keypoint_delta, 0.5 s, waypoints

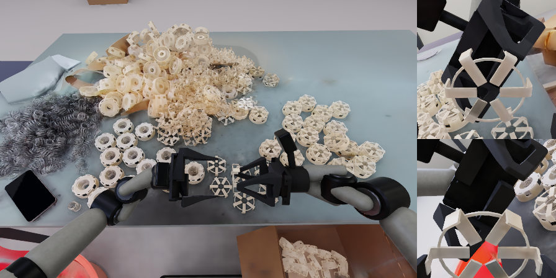R 70 395 163, -100 8 3, 7 64 77, 62. L 9 396 168, 100 -8 -4, -1 35 -94, 78. Camera 538, 0 82 57, 100 0 0

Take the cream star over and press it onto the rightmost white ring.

R502497501500504506499497498 L509498500501500495501498504
